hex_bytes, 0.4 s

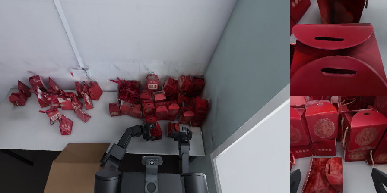R 294 1205 544, 4 37 93, 100 1 -5, 99. L 92 1322 565, 74 65 19, 26 0 -97, 85. Camera 1385, 2 82 57, 100 -2 0

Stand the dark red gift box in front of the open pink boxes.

80080080080080080001D89686F6938037F77FD322
